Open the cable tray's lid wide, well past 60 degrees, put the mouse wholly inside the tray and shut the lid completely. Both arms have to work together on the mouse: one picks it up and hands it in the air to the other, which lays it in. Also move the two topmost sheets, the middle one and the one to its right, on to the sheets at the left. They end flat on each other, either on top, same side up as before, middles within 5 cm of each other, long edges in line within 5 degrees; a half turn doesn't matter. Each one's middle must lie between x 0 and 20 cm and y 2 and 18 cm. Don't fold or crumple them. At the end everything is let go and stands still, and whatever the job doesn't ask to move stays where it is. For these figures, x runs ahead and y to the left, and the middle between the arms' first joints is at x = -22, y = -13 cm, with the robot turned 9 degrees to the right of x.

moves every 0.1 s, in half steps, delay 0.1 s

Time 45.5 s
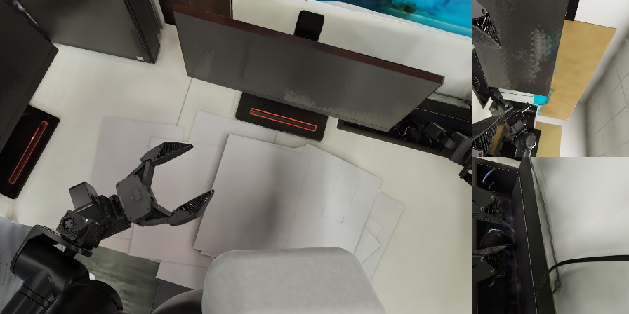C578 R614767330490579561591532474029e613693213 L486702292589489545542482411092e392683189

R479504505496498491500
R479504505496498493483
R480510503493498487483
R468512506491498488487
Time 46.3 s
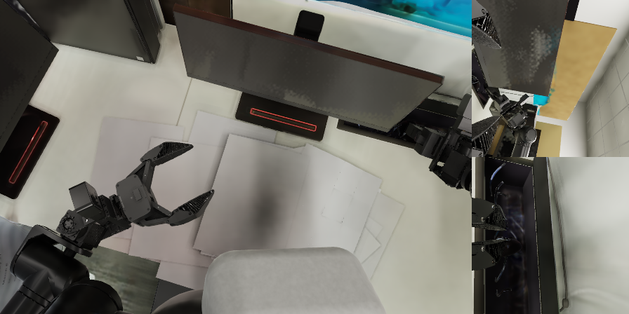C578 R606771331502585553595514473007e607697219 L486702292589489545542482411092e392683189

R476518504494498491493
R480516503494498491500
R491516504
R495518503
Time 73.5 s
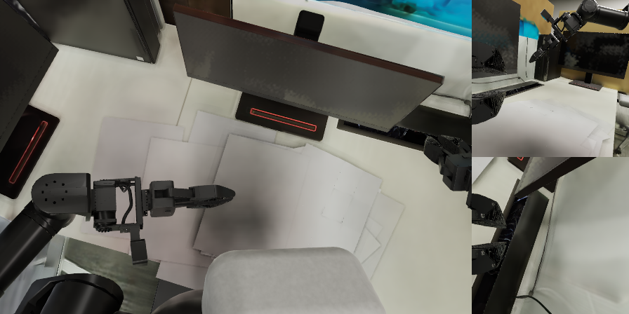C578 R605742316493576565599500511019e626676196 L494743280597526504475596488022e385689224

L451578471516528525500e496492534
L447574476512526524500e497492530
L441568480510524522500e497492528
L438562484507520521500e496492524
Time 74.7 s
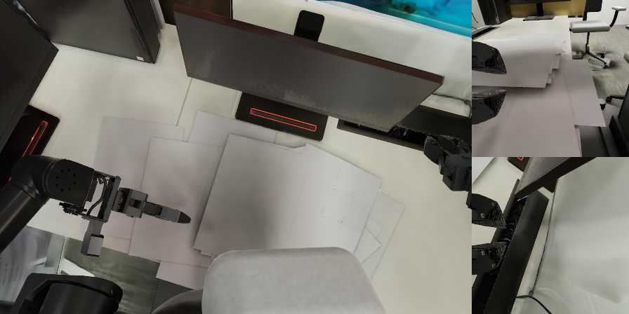C578 R605742316493576565599500511019e626676196 L468771271579557478445582515022e384686235

hold
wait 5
L509506496
L517512494
L523512492
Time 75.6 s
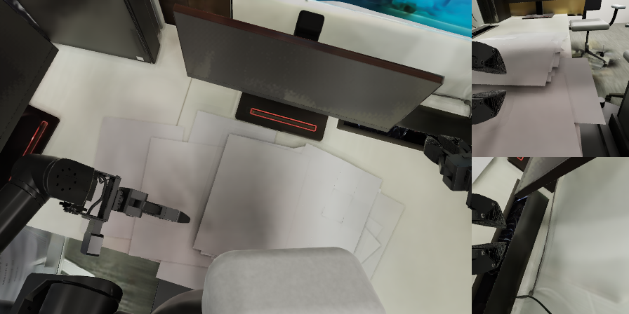C578 R605742316493576565599500511019e626676196 L469772271579558478444582515022e384687235

L516508496
L512506499
L512508499
L514508497
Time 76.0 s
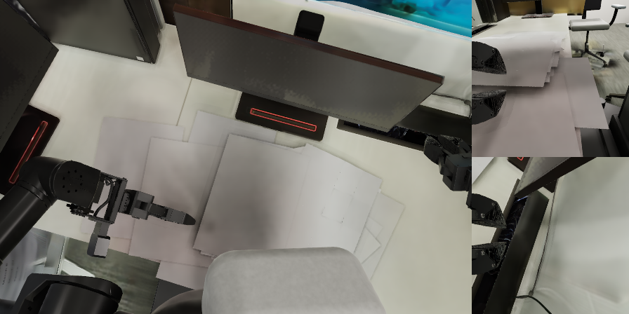C578 R605742316493576565599500511019e626676196 L471774270579558478445582515022e386689235

L513508495
L514508497
L510506500
L506502500
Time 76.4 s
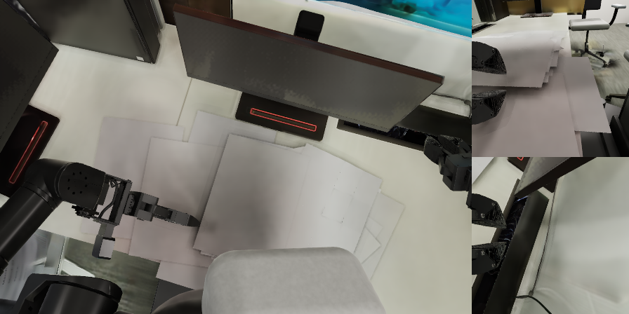C578 R605742316493576565599500511019e626676196 L473775269579557478445582515022e387690234

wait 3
L502502500
L502504500
L502504500
L502504500
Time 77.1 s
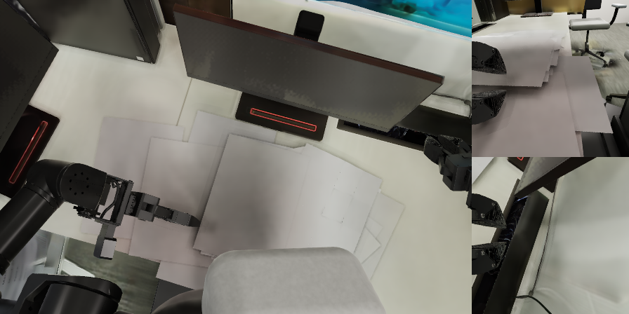C578 R605742316493576565599500511019e626676196 L474776269579558478445582515022e387691234

L500504500
L500506500
L500506502
L500504500
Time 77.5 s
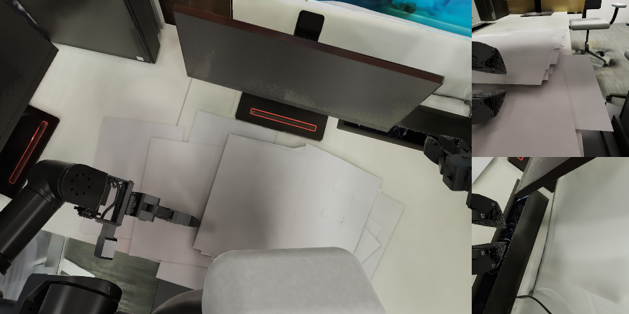C578 R605742316493576565599500511019e626676196 L473777269579558478445582515022e388691234

L500504500
L500506500
L502506500
L502504500
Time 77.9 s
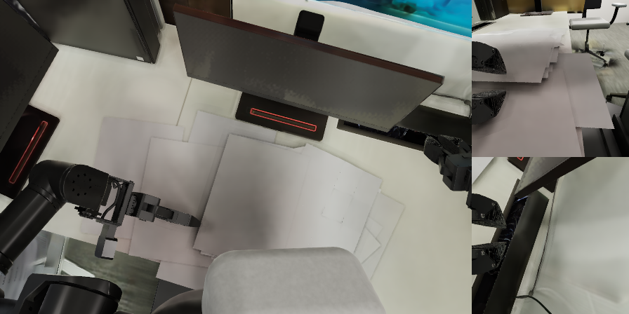C578 R605742316493576565599500511019e626676196 L473778269579558478445582515022e388692235

hold
hold
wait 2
L504498499
L510498498
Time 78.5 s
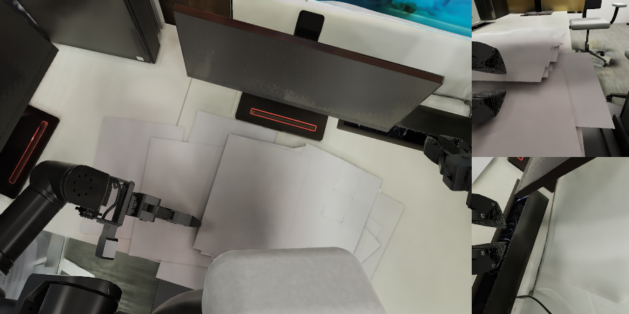C578 R605742316493576565599500511019e626676196 L474778269579558478445582515022e388692234

L516498496
L519496495
L517496496
L514496497
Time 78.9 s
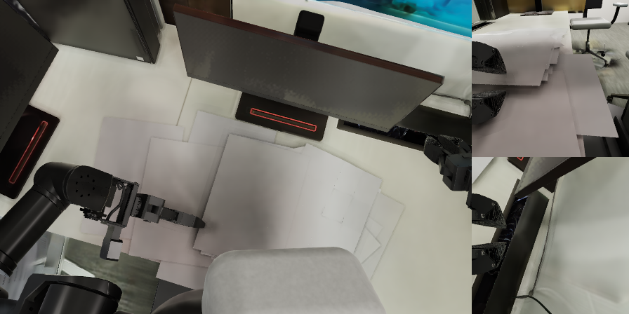C578 R605742316493576565599500511019e626676196 L477778269579558478444582515022e389693234

L508494498
L503490497
L502488500
L500486500
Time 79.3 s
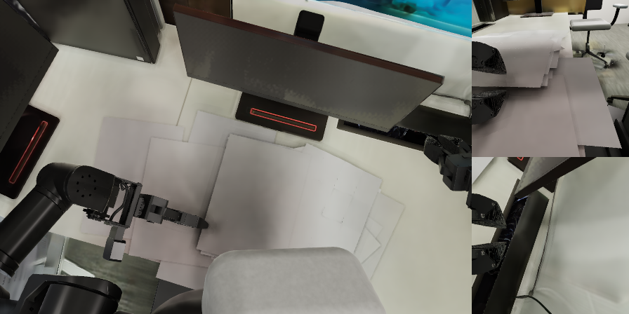C578 R605742316493576565599500511019e626676196 L478776268579557478445582515022e389693234

L502488500
L505490497
L503494497
hold
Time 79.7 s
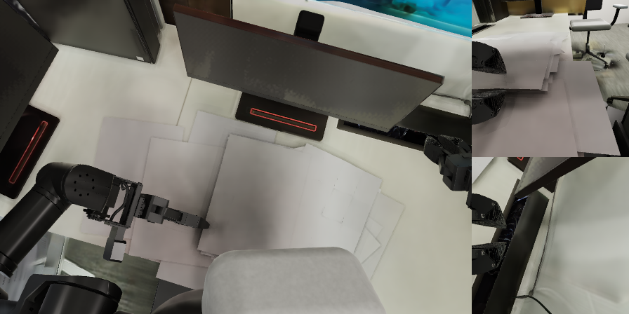C578 R605742316493576565599500511019e626676196 L479775268579557478445582515022e389693233

hold
hold
L502494500
L504490499
L504490499500500500489
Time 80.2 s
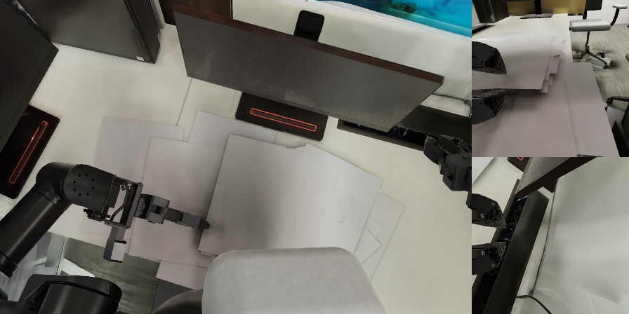C578 R605742316493576565599500511019e626676196 L479774268579557478445582515022e389693233

L502492500500500500489
L500496500500500500481
L498498500500500500486
L498500500500500500493
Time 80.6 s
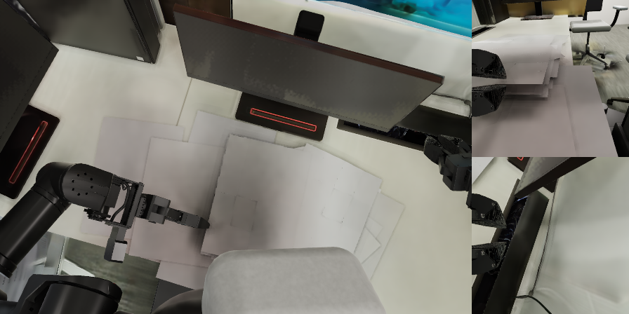C578 R605742316493576565599500511019e626676196 L480773268579557478445582515000e389693233

hold
hold
hold
hold
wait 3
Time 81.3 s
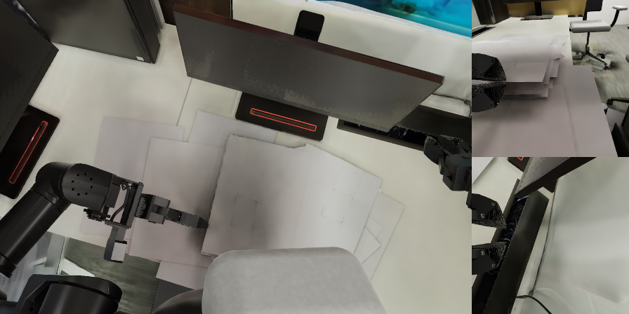C578 R605742316493576565599500511019e626676196 L480773268579557478445582515000e389693233

hold
hold
hold
hold
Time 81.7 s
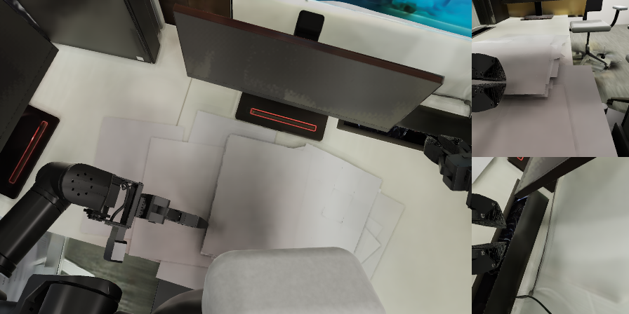C578 R605742316493576565599500511019e626676196 L480773268579557478445582515000e389693233

hold
hold
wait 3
R500500500500500500491 L508500508501498506500
R500500500500500500490 L516502516503498512500
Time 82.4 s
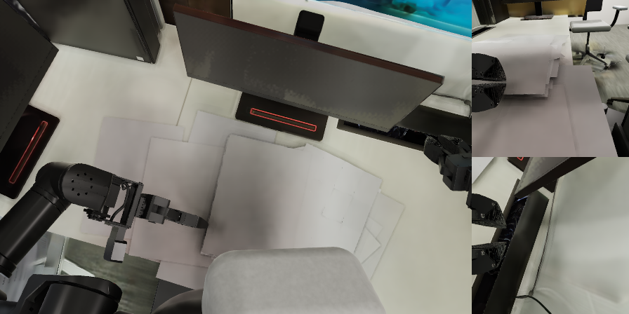C578 R605742316493576565599500511018e626676196 L479773268578559479443581515000e389693233

R500500500500500500492 L524496523505498511500
L525496525504500509500
L526498522502500510500
L521500517502498508500
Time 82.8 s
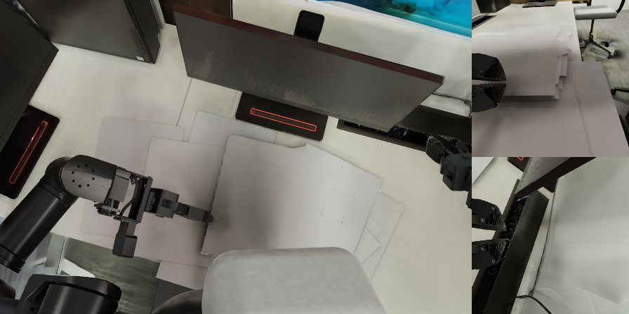C578 R605742316493576565599500511010e626676196 L483773273572566481436575516000e392696235

R500500500500500500490 L520500516502498508500
R500500500500500500490 L521502517503500512500
R500500500500500500495 L526498520503500512500
L523498519502498510500
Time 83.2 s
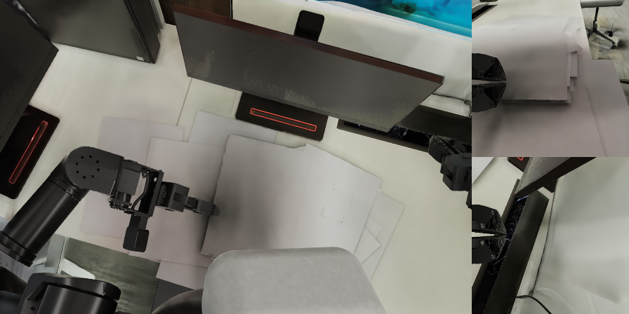C578 R605742316493576565599500511000e626676196 L487773277567572483430569517000e395698238

L521500517502498508500
L520500514502500508500
L517500510501500506500
L513502511501500504500
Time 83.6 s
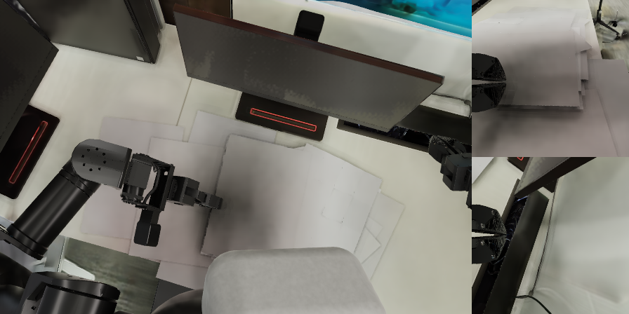C578 R605742316493576565599500511000e626676196 L490773280563576485426565518000e398700240

L511504510501498504500
L511504512501498504500
L512504507501500504500
L511502510
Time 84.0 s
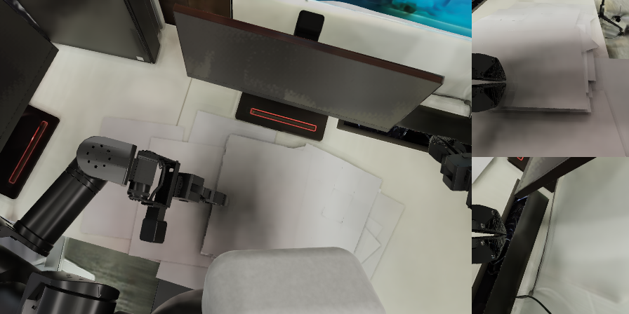C578 R605742316493576565599500511000e626676196 L491774282560578486424562518000e400701242

L510502506500500502500
L508504506
L510504506499500502500
L508504506499500504500
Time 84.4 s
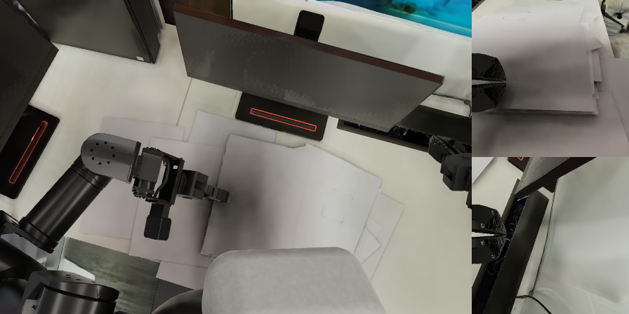C578 R605742316493576565599500511000e626676196 L492775284559580486422561518000e401702243

L508502506
L508502506500500502500
L508502506
L510502506500500502500
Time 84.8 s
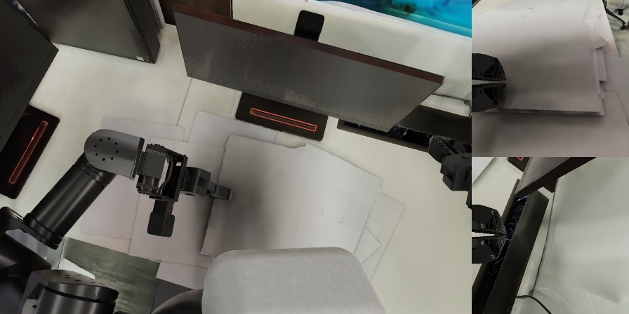C578 R605742316493576565599500511000e626676196 L493775286558581487421559518000e403703245

L508504506501498504500
L510504506
L509502502
L504500501
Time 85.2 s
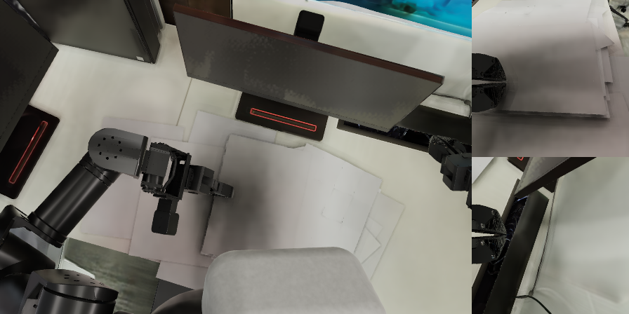C578 R605742316493576565599500511000e626676196 L495776287556582488420558518000e404703245

hold
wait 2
R493510496497500503500e498504500
R475538482490506511500e490520502
R445572460481512523500e480540501
